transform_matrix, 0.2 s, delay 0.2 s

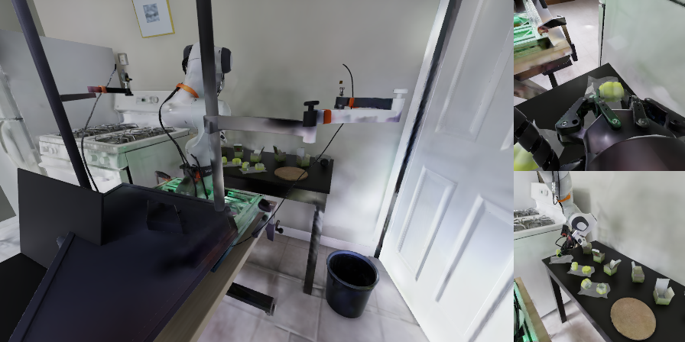R 378 331 43, -61 36 -70, 50 86 0, 51. Camera -618 -512 446, 85 37 -38, 40 -92 0
matrix: -0.608 0.504 -0.614 0.378 0.351 0.864 0.361 0.331 0.712 0.004 -0.702 0.043; gripper: 0.051

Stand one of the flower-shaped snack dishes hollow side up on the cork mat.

matrix: -0.647 0.646 -0.405 0.387 0.551 0.763 0.338 0.245 0.527 -0.004 -0.850 0.095; gripper: 0.011
